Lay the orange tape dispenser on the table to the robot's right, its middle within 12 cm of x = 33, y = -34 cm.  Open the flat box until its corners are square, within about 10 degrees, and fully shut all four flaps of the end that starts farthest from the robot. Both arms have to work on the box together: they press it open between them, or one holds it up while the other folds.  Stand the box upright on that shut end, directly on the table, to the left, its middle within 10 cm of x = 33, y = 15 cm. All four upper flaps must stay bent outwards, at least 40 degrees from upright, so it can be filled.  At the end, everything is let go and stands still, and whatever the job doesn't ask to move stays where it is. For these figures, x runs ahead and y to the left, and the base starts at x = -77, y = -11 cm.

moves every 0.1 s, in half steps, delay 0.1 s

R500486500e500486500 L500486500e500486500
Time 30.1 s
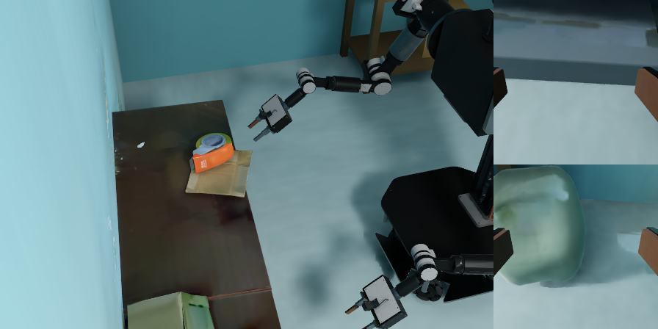C544 R508938747426565481474499597075e642905788 L585954533428567484474495596074e722908560 E500530

R500472500e500472500 L500472500e500472500
R500466500e500464500 L500464500e500466500
R500466500e500464500 L500464500e500464500
R500464500e500466500 L500466500e500466500
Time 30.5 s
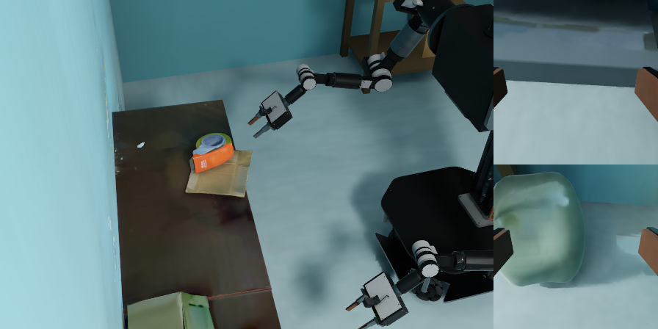C544 R508933747426565481474499597075e642900788 L585949533428567484474495596074e722903560 E500530

R500464500e500466500 L500466500e500466500
R500466500e500466500 L500466500e500466500
R500466500e500464500 L500466500e500464500
R500476500e500476500 L500476500e500476500
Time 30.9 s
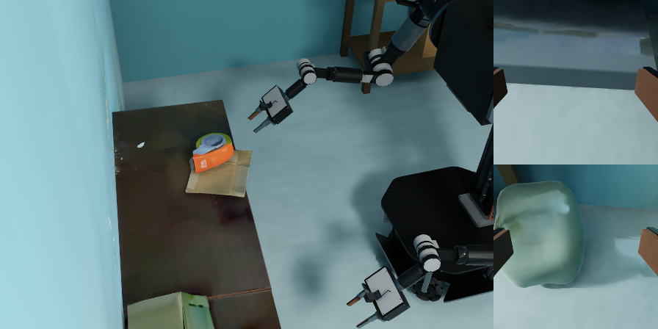C544 R508926747426565481474499597075e642894788 L585942533428567484474495596074e722897560 E500530

R500490500e500490500 L500490500e500490500
Re500496500 Le500498500
Re500496500 Le500498500
Re500498500 Le500498500
Re500498500 Le500498500
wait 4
R510484492501498498500 L496482509501500496500
R521468483501496496500 L491464518502502492500
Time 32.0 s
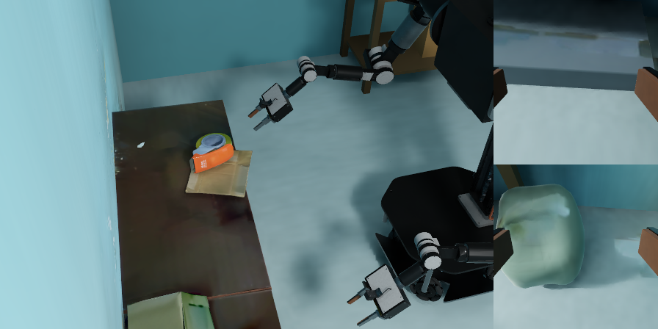C544 R509923747427565481474499597075e642892787 L585939533429568484474495596074e721894560 E500530

R538438465503492495500 L478430536505504487500
R554412450504488493500 L470404550509504482500
R558402445504486493500 L463394554509506482500
R560402445504486491500 L463392554508506479500
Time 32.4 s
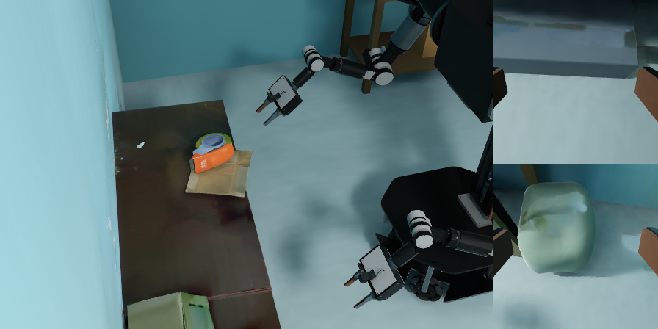C544 R519909739432570478467498594075e640891785 L582924542438578489475494597074e707893559 E500530

R557404441504488493500 L464392557509506482500
R552406435503488495500 L464392559508506486500
R552412429504488493500 L466396559507508487500
R549416424504488493500 L467398564509510488500
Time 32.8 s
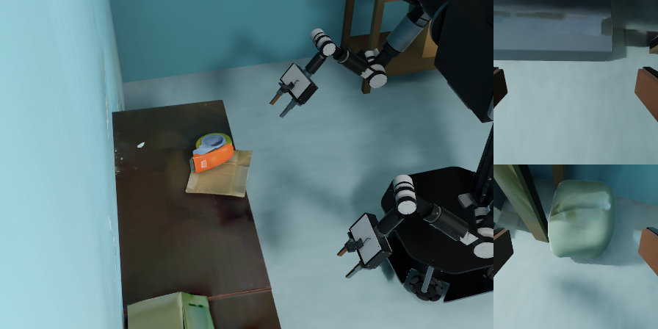C544 R532889725440576475458497591075e632888776 L575902555450587497480491598074e680885561 E500530

R545418415502488492500 L468400566509510490500
R542422410502488494500 L470402569510512494500
R540428403503488495500 L473406573509514496500e423442503
R539430397503490495500 L475410574509514498500e430442498
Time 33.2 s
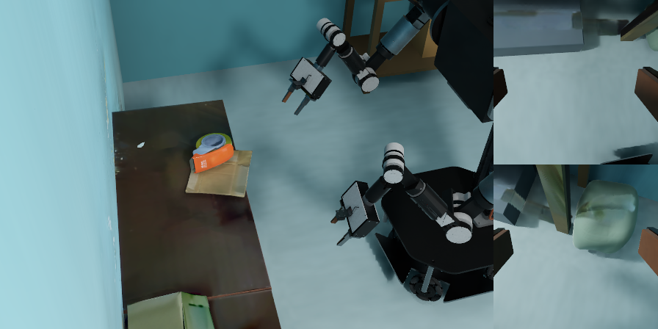C544 R543872707448580472450498586075e620880760 L569881570458590508488485598074e659873565 E500530

R536432392502490494500 L477412573509514498500
R536436392502490492500 L478412575509514498500
R538436392503490495500 L477412574510514501500e443436504
R537436390503488495500e465430429 L476412576510516501500e446434494
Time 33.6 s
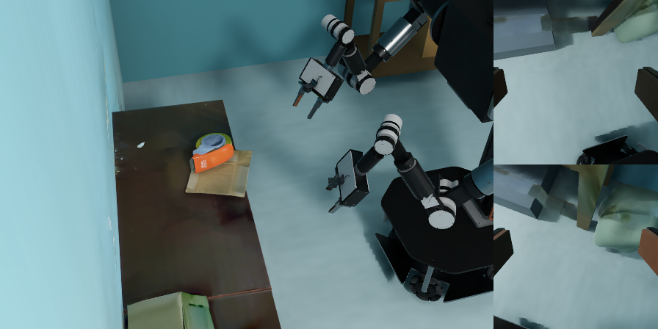C544 R551858684454584470444498583074e612868740 L564862587461590519499479598074e645860569 E500530

R536438392502488492500e465426435 L479416571508516500500
R535440397502490494500 L479416573508514500500
R528456425503492497500 L484438554506510500500e464444489
R518470453 L491460533504506499500e476460465
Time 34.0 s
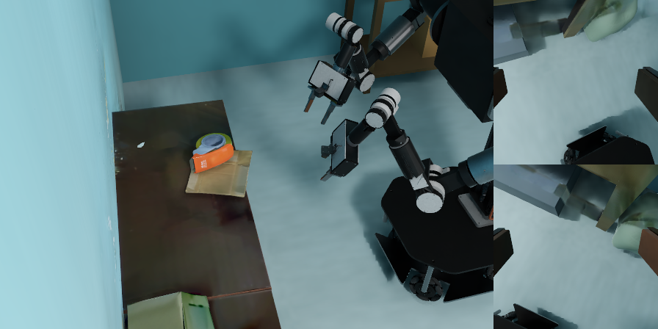C544 R559846662461587469437500578074e607854726 L560844603464588530510472595074e635847571 E500530

R508486477e487480495 L496482509
R502496494e486492507 L498494501
hold
hold
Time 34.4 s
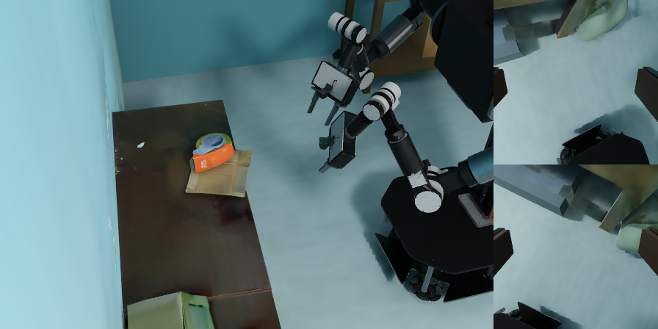C544 R561843657462587469436500577074e606849723 L559841605465588531512471595074e632842567 E500530

hold
B505500499
B510501498
B515501498
B518501498
B519501498
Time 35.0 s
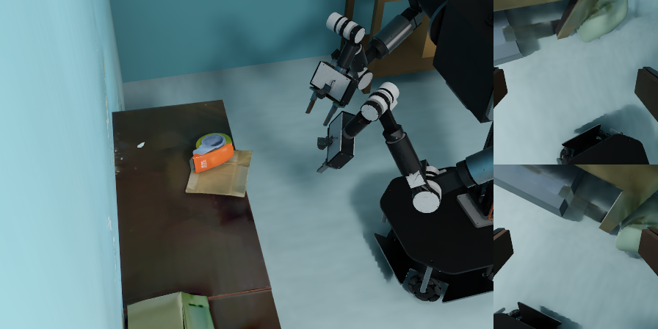C544 R559843657462587469437499577074e604849723 L557841605465588531512471595074e630842566 E500530

B520501498
B520501498
B520501498
B520501498
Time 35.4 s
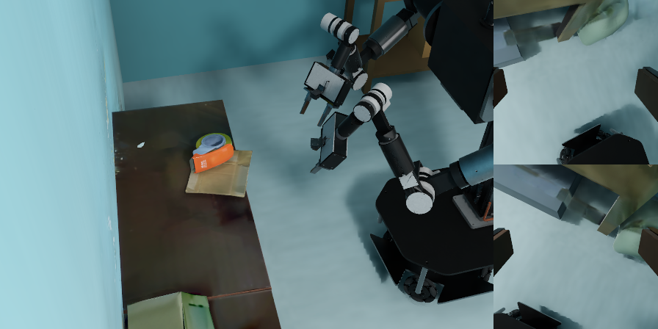C544 R554843656461587469437499577074e599849722 L552841604465588531512471595074e625842566 E500530

B520501498
B520502497
B520502497
B520502497
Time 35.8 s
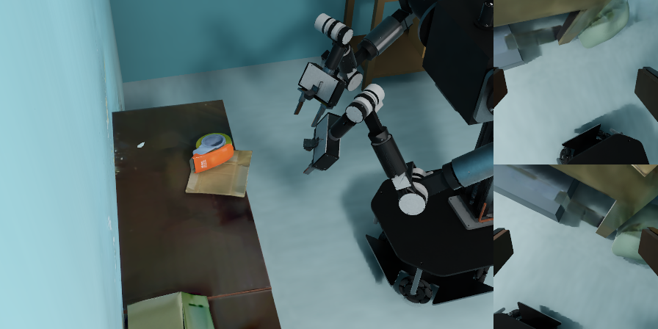C544 R549843656461587469437499578074e595849721 L547841603465588532513471595074e620842564 E500530

B520502498
B520501498
B520501498
B520501498
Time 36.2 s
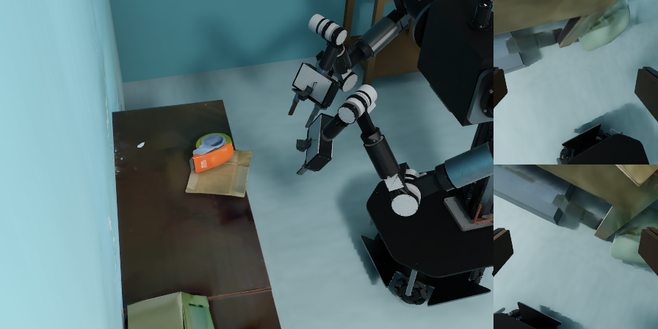C544 R544843655461587469437499578074e590849720 L542841603465588532513471595074e615842563 E500530

B520501498
B520502497
B520502497
B520502497
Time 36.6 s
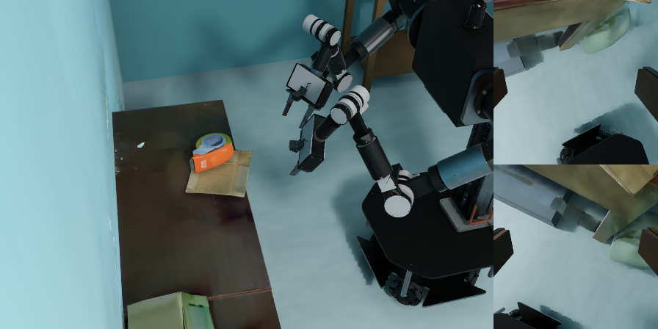C544 R539843654461587470438499578074e585849719 L537841602465588532513471595074e609842562 E500530

B520501498
B520501498
B520501498
B520501498
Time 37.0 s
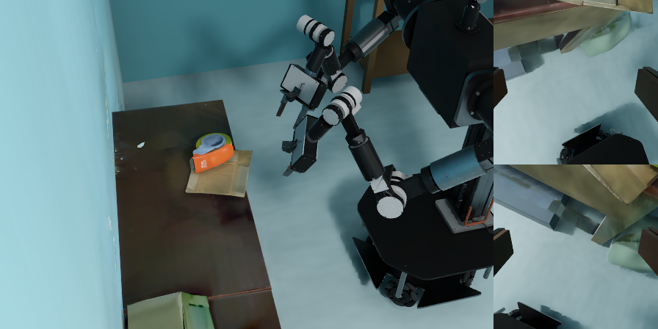C544 R534843653461587470438499578074e580849718 L531841601465588532514471595074e604842561 E500530

B520501497
B520501497
B520501497
B520501498
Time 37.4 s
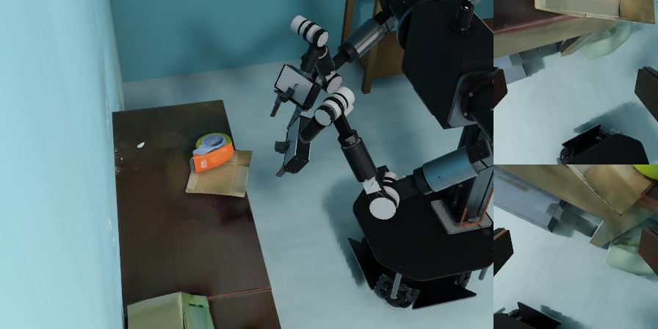C544 R529843653461587470438499579074e576849717 L526841601466588532514471595074e598842561 E500530

B520501498
B520501498
B520501498
B520501498
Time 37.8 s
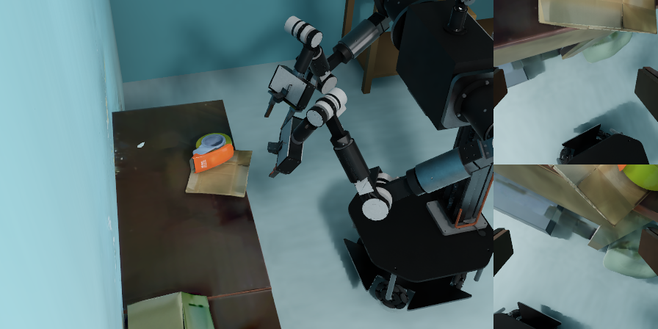C544 R524843652461587470439499579074e571849716 L521841600466588532515471595074e593842560 E500530

B520501498
B520501497
B520501497
B520501497
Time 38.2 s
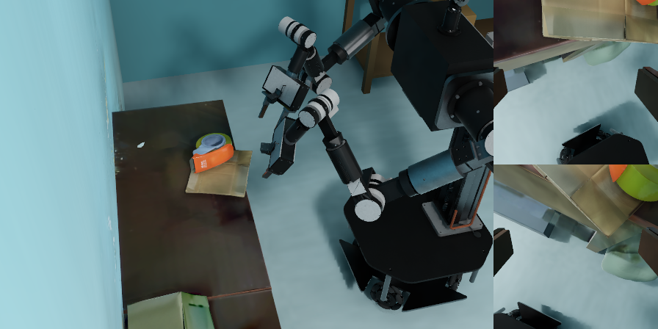C544 R519843651461587470439499579074e566849716 L516841599466588532515471595074e588842559 E500530

B520501498
B520501498
B520501498
B520501498
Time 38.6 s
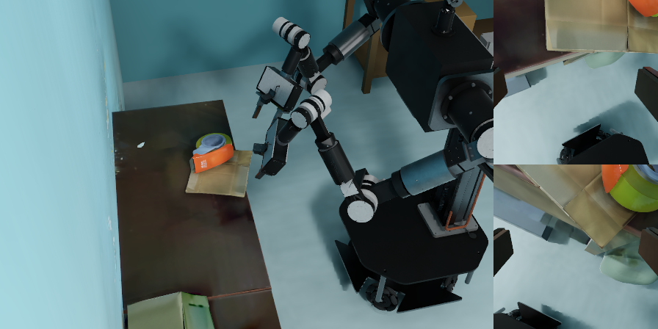C544 R514843651460587470439499579074e562849715 L511841599466588533515471594074e582842558 E500530

B520501497
B520501497
B520501497
B520501498
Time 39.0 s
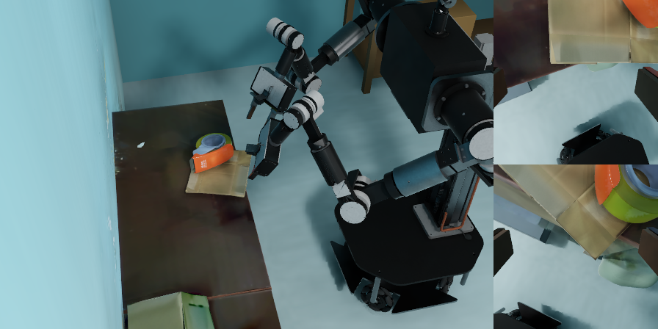C544 R509843650460587471440499580074e557849714 L505841598466588533516471594074e577842557 E500530

B520501498
B520501498
B520500498
B520500497
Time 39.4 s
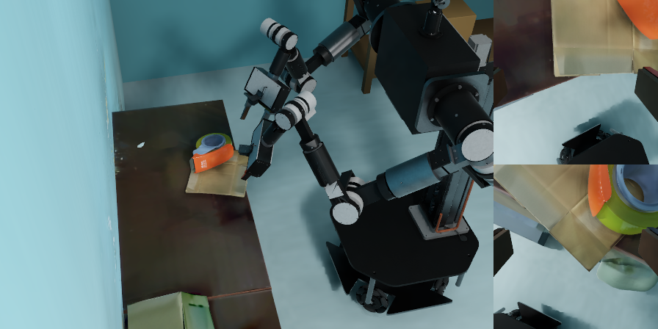C544 R504843649460587471440499580074e552849713 L500841597466588533516471594074e572842556 E500530

B520500497
B520500498
B520500498
B520500498
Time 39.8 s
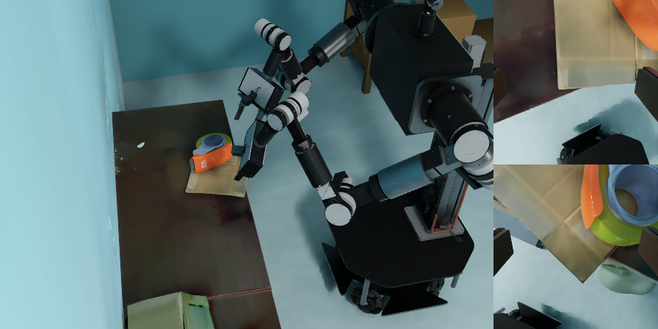C544 R499843649460587471440499580074e547849712 L495841597466588533516471594074e566842555 E500530

B520500497
B520500497
B520500497
B520499498
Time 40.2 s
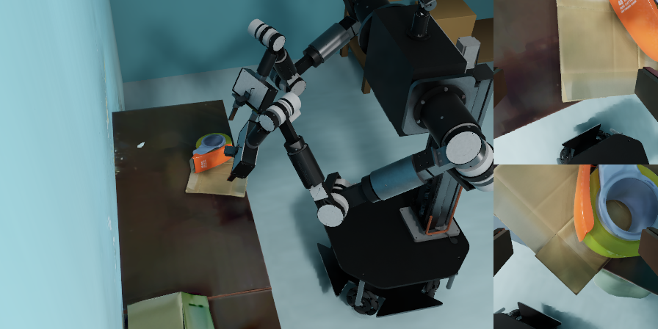C544 R494843648460587471441499581074e543849711 L490841596466588533517471594074e561842554 E500530

B520499498
B520499498
B520499498
B520499498
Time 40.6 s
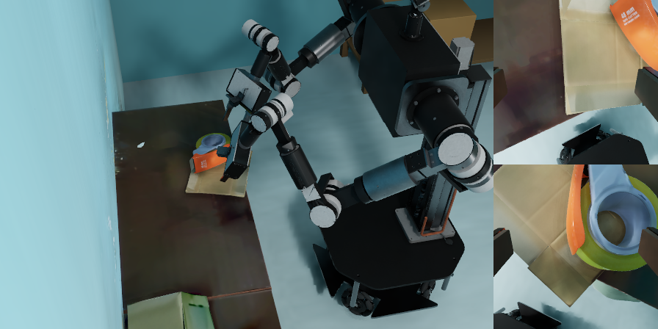C544 R489843648460587471441499581074e538849711 L485841596467588533517471594074e556842553 E500530

B520499497
B520500497
B520500498
B520500498
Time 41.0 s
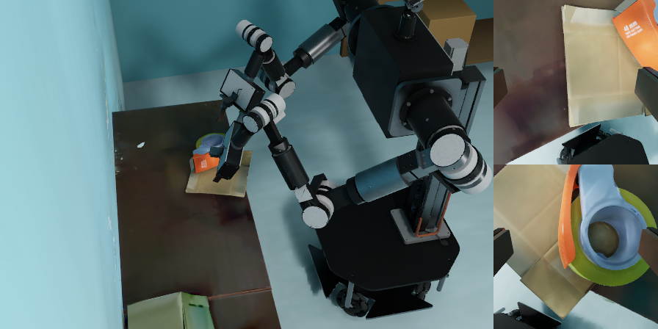C544 R484843647460587471441499581074e533849710 L479841595467588533518471594074e550842552 E500530

B520499498
B520499497
B520499497
B515499498
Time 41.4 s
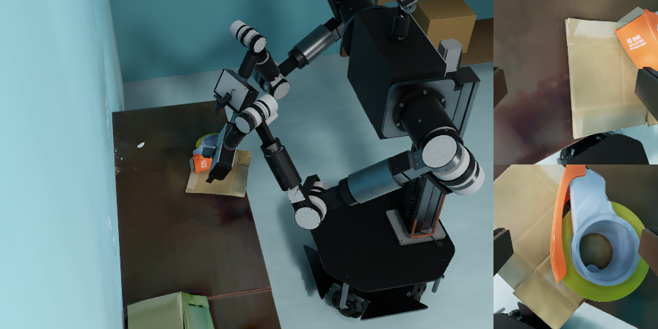C544 R479843647460587472442499581074e529849709 L474841595467588534518471594074e545842552 E500530

B510499499
B506499499
hold
hold
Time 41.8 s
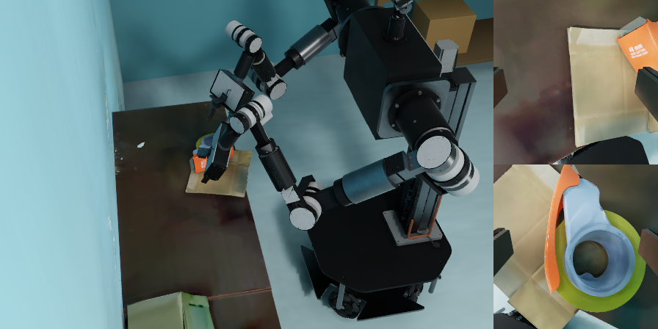C544 R476843646460587472442499581074e526849709 L471841594467588534518471594074e542842551 E500530

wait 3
R506512501501500492500
R512524500505500485500
R520542500511500474492
R528558501513500464492e491484496
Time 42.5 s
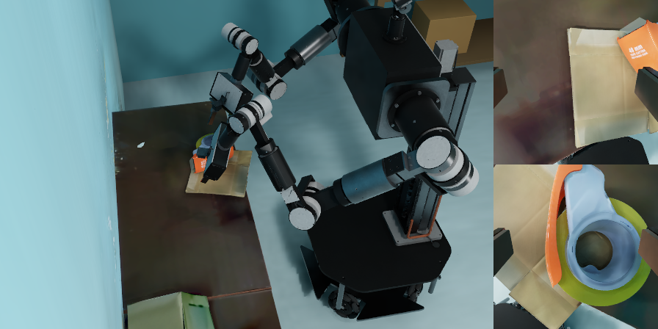C544 R478848647468591475442502581072e526849708 L471841595467588534518471594074e542842551 E500530

R520544500509500473495e487488504
R510528500507502483500
R506514499504502491500
hold
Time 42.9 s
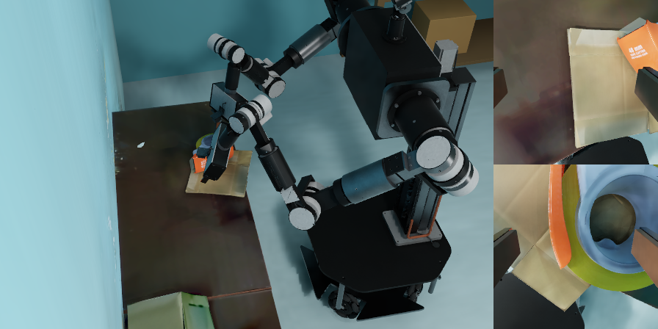C544 R482856647485597481443507582066e525846708 L471841595467588534518471594074e541842551 E500530

hold
hold
R498510498
R497518495
R495536493
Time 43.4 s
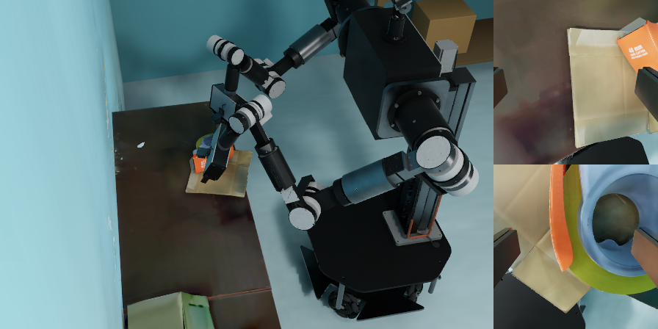C544 R482858646485597481443507582066e525847708 L471841595467588534518471594074e541842551 E500530

R492552490
R492556490e502524521
R494554491e500522524
R494540497
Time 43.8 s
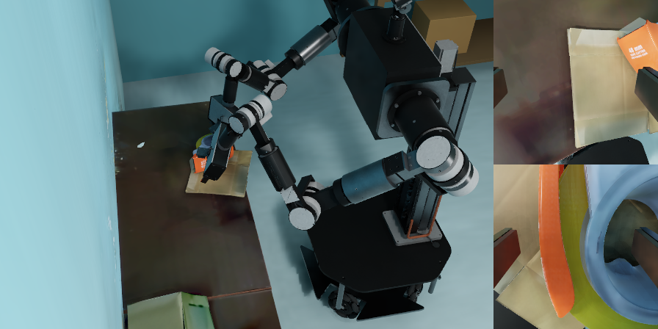C544 R480868644485597481443508582066e526851710 L471841595467588534518471594074e541842551 E500530

R496528497
R498514498
hold
hold
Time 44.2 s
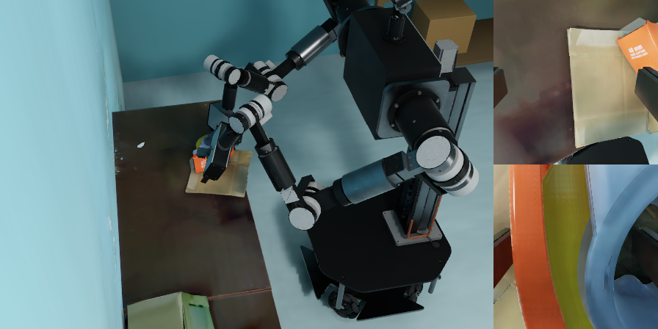C544 R480873643486597481444507582066e527853712 L471841595467588534518471594074e541842551 E500530

hold
R500500500500498502460
R500500500500498502460
R500500500500500500460
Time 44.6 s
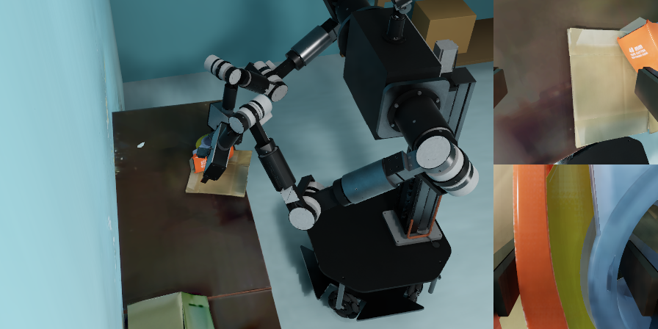C544 R480873643485597481443507582041e527854712 L471841595467588534518471594074e541842551 E500530

R500498500500500500463
R500498500500500500463
R500500500500500500463
R500484502
R497468504
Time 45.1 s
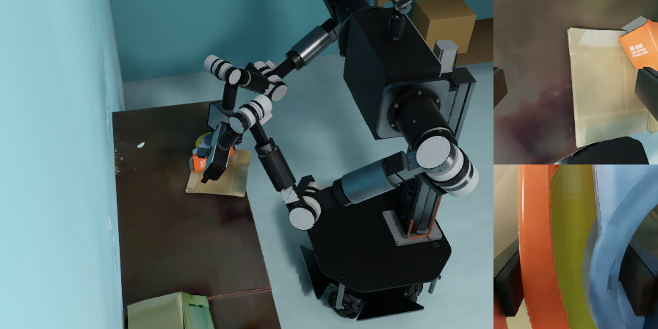C544 R480873643485597481443507582039e527853712 L471841595467588534518471594074e541842551 E500530

R485458517
R474452530
R445472555
R423494575
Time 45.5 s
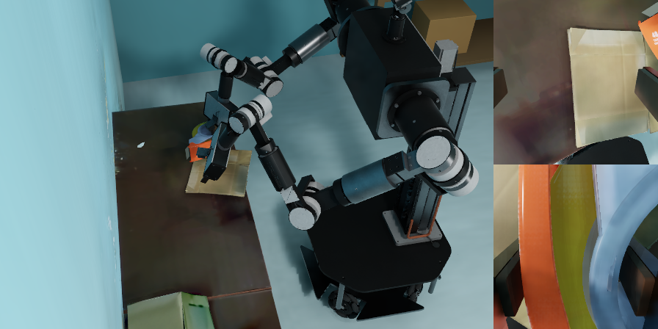C544 R475864649485597481443507582039e522849714 L471841595467588534518471594074e541842551 E500530

R417504582
R417506582
R422508579
R427510574
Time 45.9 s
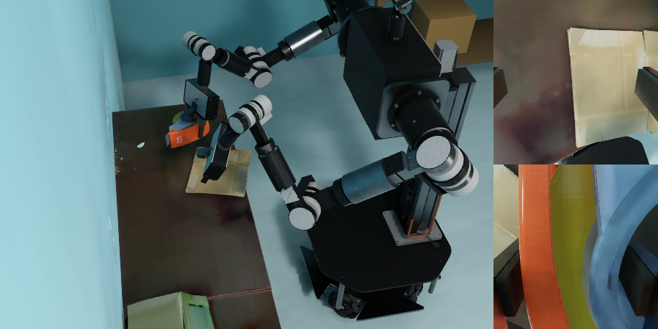C544 R457865666485597481443507582039e514848725 L471841595467588534518471594074e541842551 E500530

R450518550
R472524527
R490530512
R499534504e519524495
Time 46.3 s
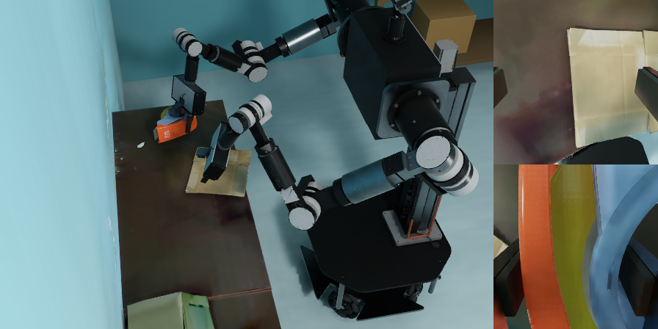C544 R448870675485597481443507582039e511848732 L471841595467588534518471594074e541842551 E500530

R502526502e518520491
R502516498
R500508500
hold
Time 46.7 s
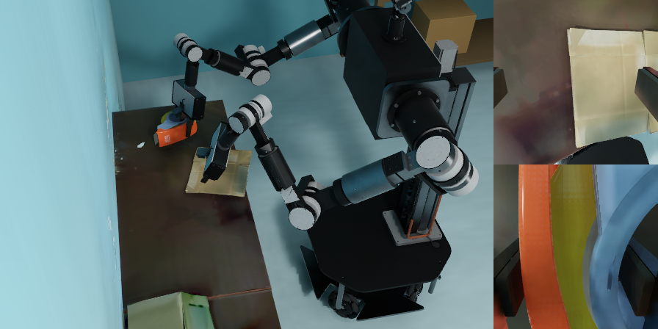C544 R448875676485597481443507582039e513851732 L471841595467588534518471594074e541842551 E500530

hold
hold
R500498500500500502523
R500498500500500502523
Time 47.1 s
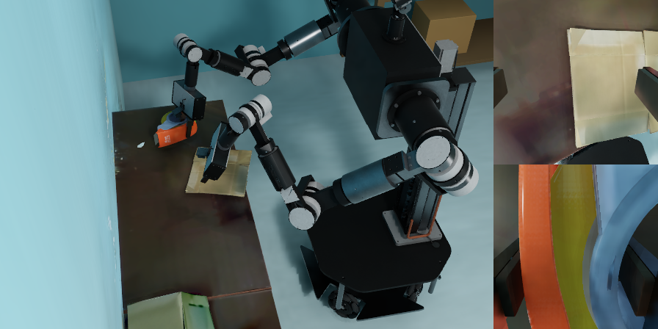C544 R448875676485597481443507582042e513851732 L471841595467588534518471594074e541842551 E500530

R500500500500500500514
hold
hold
hold
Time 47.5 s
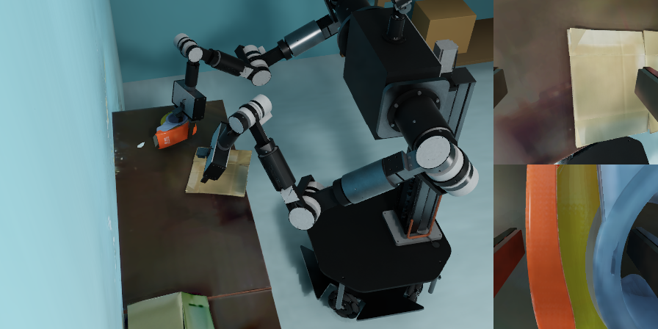C544 R448875676485597481443507582061e513851732 L471841595467588534518471594074e541842551 E500530

R503478505
R508456510
R522432510500506500500 L502506500498500500495e496496467
R535414509502512502500 L504514501496500497495e496494458
R567444490503528505473 L510534502489500494469
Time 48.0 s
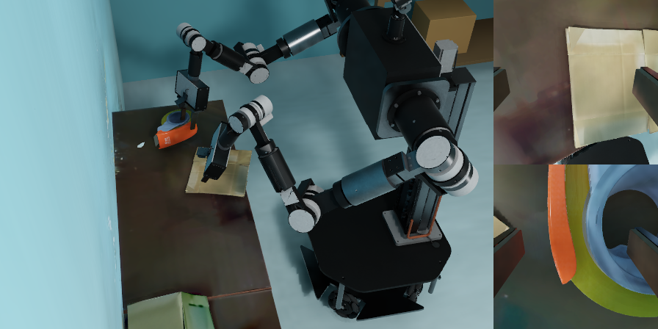C544 R452863678484597482446506584061e513849730 L471842595468589533518472594071e541842548 E500530

R599480474505542505473e552530439 L515550507486500489470
R615500462507550507467e568538429 L517566509484500487460e502506488
R622510458505558507473 L516576511484500489468e503506484
R584534467505550505481 L511578506487500492478
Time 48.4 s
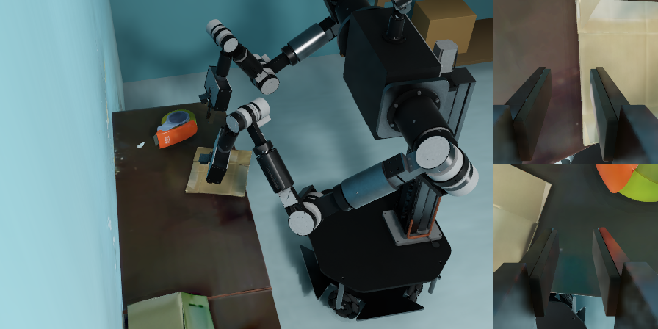C544 R474859673475597494479500598016e522853719 L474854597475594523517481597018e541843546 E500530

R546554474505542505488 L507578507493500495485
R523554484504532503500 L505568505
R506550491504522503500e515518505 L504556503e513520476
R501528496502512500500e500508510 L502528500e504506478
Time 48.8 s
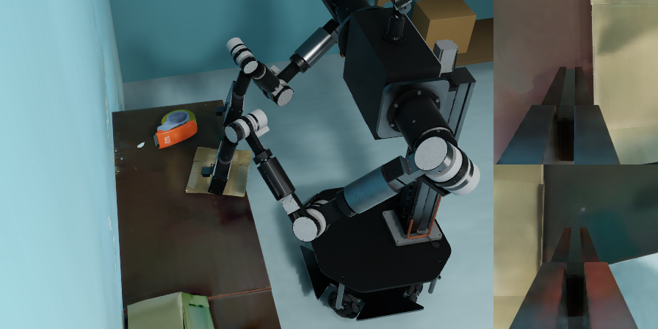C544 R483869668472596505509497600000e533859712 L476869599478596519516485597000e545848545 E500530

R500506500 L501506496
hold
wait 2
R500506498 L500508500
R501514496 L500514500
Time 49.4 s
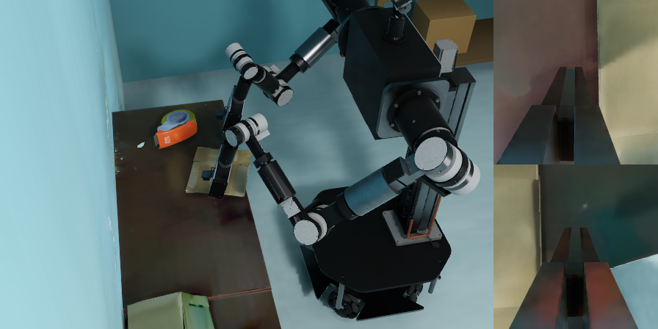C544 R483872667472596507512497599000e533860713 L476872598478596519516485598000e545849542 E500530

R500526492 L502526500
R500536488e499510514 L502536500
R501526492e490506519 L500524500e501502482
R498512500 L500508500e495492481
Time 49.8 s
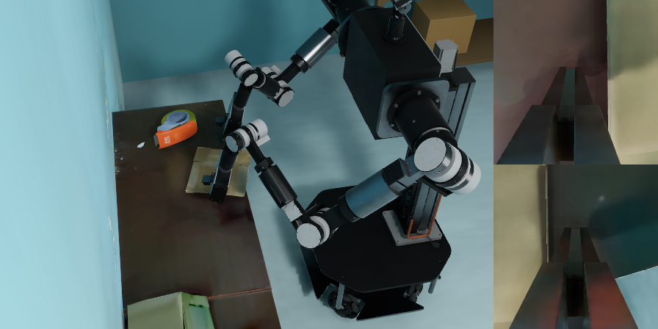C544 R483877665472596506512497599000e534862715 L476877599478596519516485597000e547852542 E500530

R500508502
R500506502
R500504500
Re485496514
